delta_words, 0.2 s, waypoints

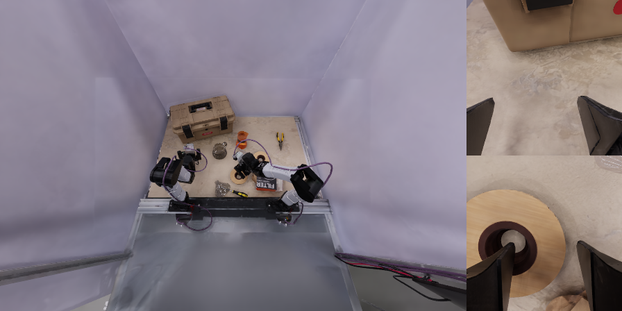R 74 927 391, -46 80 39, 65 0 76, 66. L -298 901 520, -24 20 95, 97 11 22, 88. Camera 961, 1 88 48, 100 -1 0

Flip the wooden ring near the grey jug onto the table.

R away 1 tipaway 0 close 1 L right 0
